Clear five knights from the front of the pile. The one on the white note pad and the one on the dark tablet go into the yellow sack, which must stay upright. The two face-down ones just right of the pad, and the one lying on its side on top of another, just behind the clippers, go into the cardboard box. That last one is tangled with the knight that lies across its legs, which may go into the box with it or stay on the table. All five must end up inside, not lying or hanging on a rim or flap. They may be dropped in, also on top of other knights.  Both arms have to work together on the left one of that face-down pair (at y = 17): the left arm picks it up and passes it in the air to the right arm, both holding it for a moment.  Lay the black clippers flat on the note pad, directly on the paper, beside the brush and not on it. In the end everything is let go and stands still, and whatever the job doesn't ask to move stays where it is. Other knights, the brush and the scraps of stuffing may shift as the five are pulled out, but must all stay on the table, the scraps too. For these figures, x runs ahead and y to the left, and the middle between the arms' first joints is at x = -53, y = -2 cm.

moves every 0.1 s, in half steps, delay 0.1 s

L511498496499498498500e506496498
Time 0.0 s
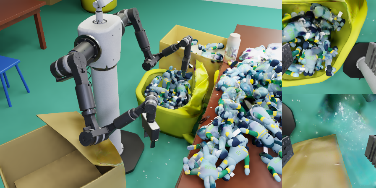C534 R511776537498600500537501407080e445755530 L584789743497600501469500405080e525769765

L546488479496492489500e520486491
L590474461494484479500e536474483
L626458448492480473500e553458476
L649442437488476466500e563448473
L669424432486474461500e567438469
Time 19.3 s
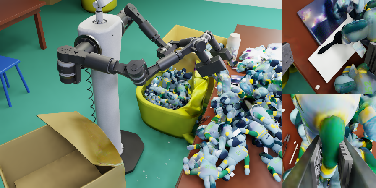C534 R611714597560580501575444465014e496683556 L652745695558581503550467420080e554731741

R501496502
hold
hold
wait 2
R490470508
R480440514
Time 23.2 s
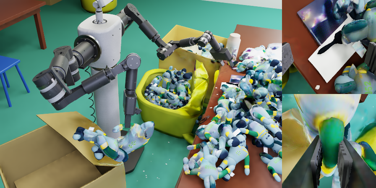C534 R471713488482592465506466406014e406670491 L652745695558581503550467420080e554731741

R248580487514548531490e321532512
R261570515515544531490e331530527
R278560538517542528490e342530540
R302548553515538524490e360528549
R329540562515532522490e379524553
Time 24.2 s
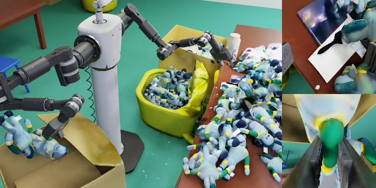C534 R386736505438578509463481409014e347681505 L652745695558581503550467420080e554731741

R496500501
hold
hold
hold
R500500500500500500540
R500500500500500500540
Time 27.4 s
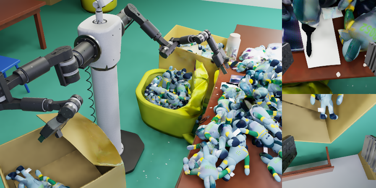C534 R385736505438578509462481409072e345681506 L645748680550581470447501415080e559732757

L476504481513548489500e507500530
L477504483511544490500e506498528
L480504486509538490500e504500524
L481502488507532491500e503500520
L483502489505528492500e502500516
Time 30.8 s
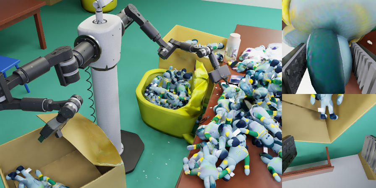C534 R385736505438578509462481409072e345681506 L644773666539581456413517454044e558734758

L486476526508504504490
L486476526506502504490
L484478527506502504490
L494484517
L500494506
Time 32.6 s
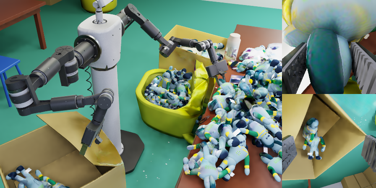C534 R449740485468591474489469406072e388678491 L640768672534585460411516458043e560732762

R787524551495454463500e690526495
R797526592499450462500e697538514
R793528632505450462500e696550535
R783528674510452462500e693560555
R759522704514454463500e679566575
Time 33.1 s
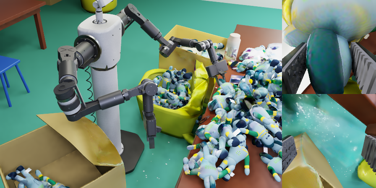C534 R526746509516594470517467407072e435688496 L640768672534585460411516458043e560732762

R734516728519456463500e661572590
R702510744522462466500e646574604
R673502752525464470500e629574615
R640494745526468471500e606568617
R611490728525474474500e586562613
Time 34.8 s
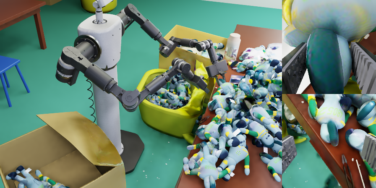C534 R595741613564574522549483414072e486717547 L640768672534585460411516458043e560732762

R559582517504504501500e511530549
R565614521e511536566
R558632524501504502500e511538571
R538620522499504503500e508532563
R517580517e505520543
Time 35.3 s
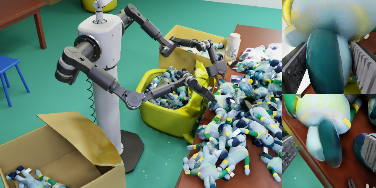C534 R611768616565573520546484413072e488724558 L640768672534585460411516458043e560732762

R503534509e502508518
R498508505
hold
hold
hold
R500500500498500501460
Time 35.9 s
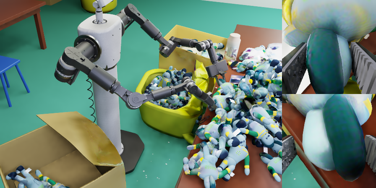C534 R611773618564574521546485413072e488726562 L640768672534585460411516458043e560732762

R500498500498500501460
R501498502500500500460
R500500500500500500460
R500502500500500500460
R500500500500500500460
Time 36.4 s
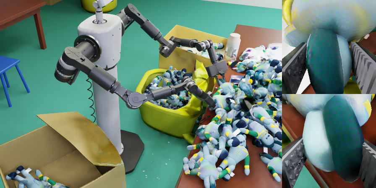C534 R611773618564574520546484413046e489726562 L640768672534585460411516458043e559733763

R480484503499500504490 L482488504
R463470509501502508490 L463476509
R459462511500502506490 L459470511
R457462511500500506490 L457470511
R457460511502500506490 L457470511
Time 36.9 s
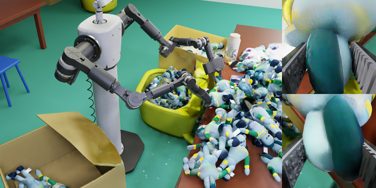C534 R602766621559578520546488412046e489724559 L631762675534585460411516458043e559734766

R457460509502500506490 L457472511
R472466506501502508490 L472478506
R487472500499504509490 L487484500499500496490
R491472503501504508490 L493486498495500493490
R491472503501502508490 L493488498496500495490
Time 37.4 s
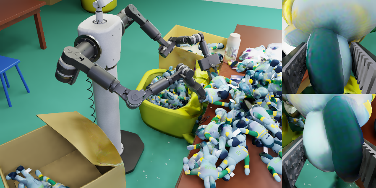C534 R595759622554582519544492411046e489720557 L625756676536584459411518458043e558736769

R491472503501502508490 L492488501497500497490
R494478502500502506490 L493490498
R492478503500504506490 L494490500499500496490
R491474503501504508490 L493488498498500494490
R491470503501502508490 L491486499495500493490
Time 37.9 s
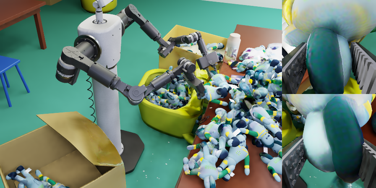C534 R592753622547586518542496409046e492715559 L624753675540581457412520457043e557738770

R491472503501504508490 L491488499496500495490
R491472503501504508490 L492490501499500496490
R493478505502502506490 L496492499499500496490
R493478505503504508490 L495490498496500495490
R490476502502506510490 L494488496495500493490
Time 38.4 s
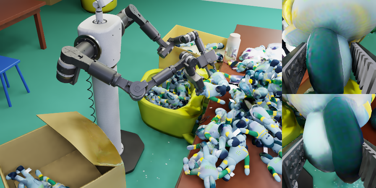C534 R589747623541590518539500408046e494709561 L622750675544578455413523456043e556739772

R491472503502504510490 L494488496495500493490
R491474503502504510490 L493488498496500495490
R486464503503508514490 L490482497495502491490
R481452505504510518490 L492476495493500488490
R485452501504508516490 L494478496493500488490
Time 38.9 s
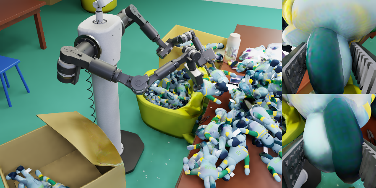C534 R585739623530594517532507406046e497702565 L621745674550572451415529455043e555742773

R490460495504504511490 L496480495494500489490
R486462492504504511490 L497480497495500491490
R486464492503504509490 L497478497495502491490
R494478496 L500488500496500495490
R502492499
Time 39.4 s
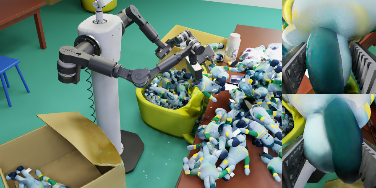C534 R582730621521596519528513405045e499695567 L620740674556565448418533454043e553744775

hold
hold
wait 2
R483484483 L502484506
R467468467 L507468512
R463462458498500501490 L512458515
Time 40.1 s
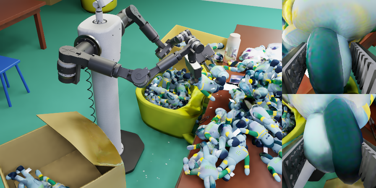C534 R579727620521596520529513405045e498694564 L621737674555565448418533454043e554742775

R464462460 L511458517
R466462459 L511456517
R464464460 L512458515
R463462458 L512458515
R464462460498502501490 L510458516
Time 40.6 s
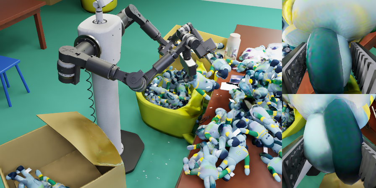C534 R568717610520596519529513405045e495693553 L623727678555565447418532453043e558736775

R478462451495510491490 L498460505503500501490
R489462447491516482490 L485462495505500507490
R491464441490518478490 L481460488505500507490
R491464441490518478490 L480458486505500507490
R490466442490518478490 L478460487505502509490
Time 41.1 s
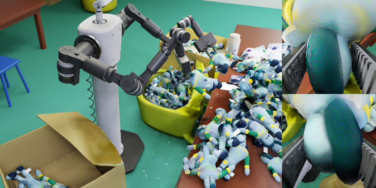C534 R564707597535593509517503401045e490691542 L620717678552570450416530455043e563727772

R490466444490518478490 L478460487503502508490
R490464444490518478490 L480460486503500508490
R490464444491520480490 L480462486505500507490
R490464442490520478490 L480458486505500507490
R488464445490518478490 L478460487505500507490
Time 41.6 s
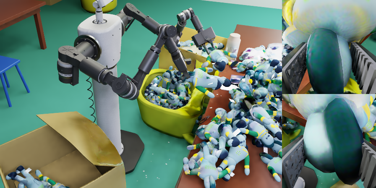C534 R562697582554584493498493400045e485689532 L614708675545576453414525456043e566718765

R492480467494510489490 L488474491
R498494490 L498490494
hold
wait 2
R497504491498502501490e495498493
R486510462497510503490e483490476
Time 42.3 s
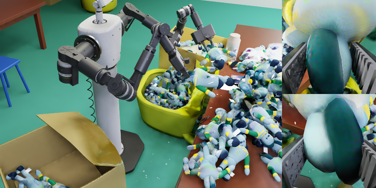C534 R561695577557581488493490401045e480687526 L612705674544577454413524456043e567714762

R471518426495520504490e462482454
R452526386492530507490e441472432
R430532353491540510490e419464417
R405536326491548512490e396458408
R376542305492556514490e371456404
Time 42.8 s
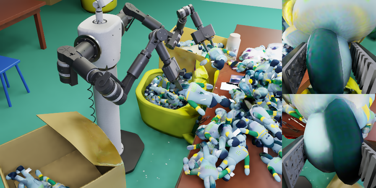C534 R546703547544584468464483408045e463680511 L612705674544577454413524456043e567714762

R347544296494566513490e352458409
R313548296495572515490e329460415
R282552309497576514490e313468430
R260554336500578513490e302478447
R238560365505580513490e294490466
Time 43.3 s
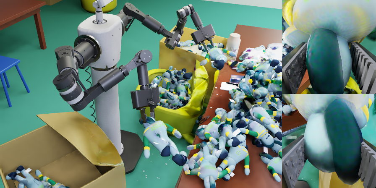C534 R495717499503586450418473449045e422673493 L612705674544577454413524456043e567714762

R233566404507580514490e295502487
R237572445511578513490e302516506
R255572483513572512490e315528523
R278572515515566512490e334534535
R308568540516560509490e354538543
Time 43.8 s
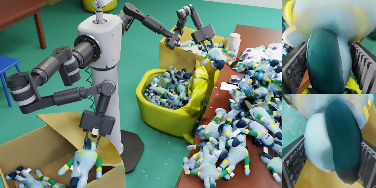C534 R431735488463588471407464509045e376675493 L612705674544577454413524456043e567714762

R341560554514552510490e379538546
R377550553514540508490e409534542
R420534544510528503490e433530533
R453520528506516504490e463518520
R483508511503506501490e486508507
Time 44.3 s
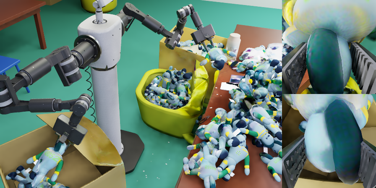C534 R402747499451587495417456534045e353682501 L612705674544577454413524456043e567714762

hold
hold
hold
hold
R500500500500500500529
R500500500500500500529
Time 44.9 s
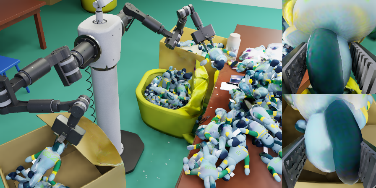C534 R401747500451587495417456535051e351683502 L612705674544577454413524456043e567714762

R500500500500500500522
hold
hold
hold
hold
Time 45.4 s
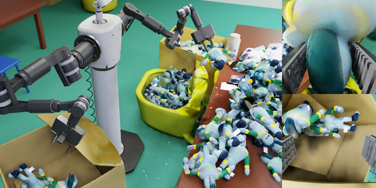C534 R401747500451587495417456535073e351683502 L612705674544577454413524456043e567714762

hold
hold
hold
hold
hold
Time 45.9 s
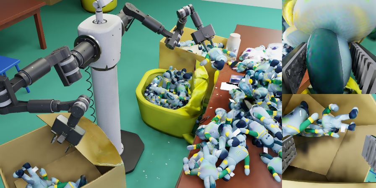C534 R401747500451587495417456535073e352683502 L612705674544577454413524456043e567714762

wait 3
R505498496500498500500e504498499
R520494486499492498500e514492493
R540490475497484497500e530486483
R562484465494476496500e547480477
R584478457495468493500e562474471
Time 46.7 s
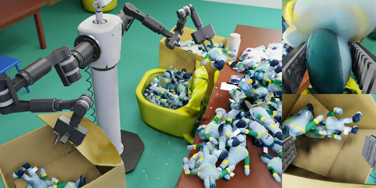C534 R409745495454588488413458526073e358681499 L612705674544577454413524456043e567714762

R608472452494460494500e578470468
R628468455494454494500e596468465
R653464464493448492500e609466467
R681456470490442491500e626466471
R696454488491436493500e639470477
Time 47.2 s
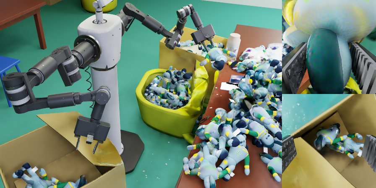C534 R445736483472590465407466487073e383673492 L612705674544577454413524456043e567714762

R714454509492430495500e651474488
R728456536492426495500e659478499
R737458565492422495500e666484512
R734458594492422495500e667492526
R735460625492420495500e673500541
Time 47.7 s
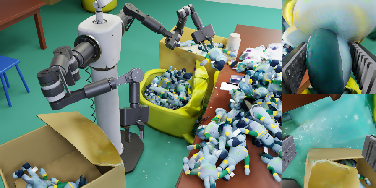C534 R504724494508587450435467432073e422669493 L612705674544577454413524456043e567714762

R730464657492418495500e672508557
R716466683490420495500e666514571
R698468705492422495500e659520585
R674472720494424494500e643526595
R652472736493426492500e634530605
